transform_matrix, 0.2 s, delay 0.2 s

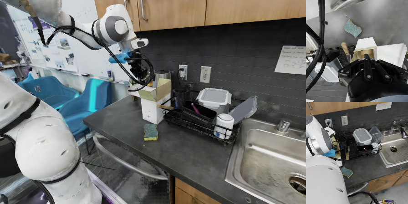R 468 45 265, 17 -15 -97, 27 96 -10, 0. Camera -64 -407 504, 71 53 -45, 57 -82 -7
matrix: -0.948 0.272 0.166 0.468 0.249 0.957 -0.149 0.045 -0.199 -0.100 -0.975 0.265; gripper: 0.000

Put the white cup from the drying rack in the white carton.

matrix: -0.954 0.256 0.155 0.462 0.233 0.961 -0.150 0.041 -0.187 -0.107 -0.977 0.268
